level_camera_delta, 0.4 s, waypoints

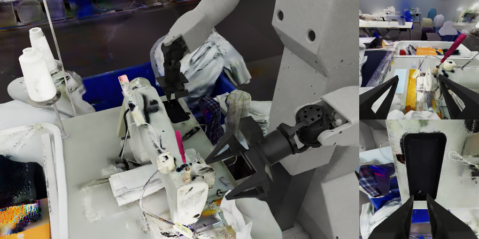R -30 758 1000, 0 100 1, -93 0 -37, 29. L 79 512 419, -87 37 -31, -34 -3 94, 89. Camera 781, 0 65 76, 100 0 0

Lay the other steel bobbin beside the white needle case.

R498504499500499501501
